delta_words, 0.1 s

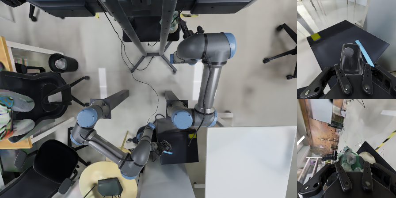R 161 1081 375, -42 36 83, 34 91 -23, 61. L 82 1283 -756, 60 71 -37, -53 0 -85, 65. Camera 1840, -7 98 -19, 100 7 0

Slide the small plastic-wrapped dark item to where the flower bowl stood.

R right 16 up 15 near 29 tipaway 0 open 1 L left 1 up 14 away 1 tipaway 0 close 41
